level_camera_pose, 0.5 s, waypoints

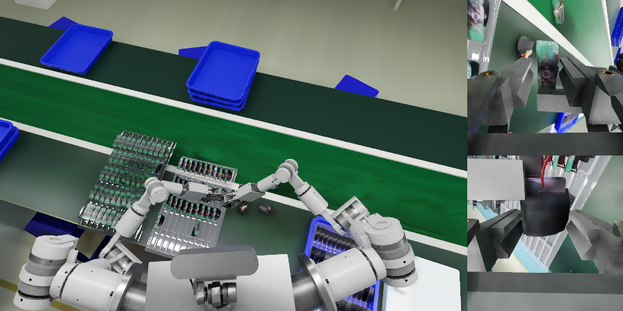R -33 1249 434, -64 77 -8, 76 64 9, 46. L -59 1231 466, 76 65 10, 64 -76 9, 30. Camera 1399, 0 87 49, 100 0 0
R492812359436577492576564509046 L485808366576565510564424509030

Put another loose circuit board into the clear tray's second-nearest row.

R492812359436577493576564510065 L485807366576565510564424509012
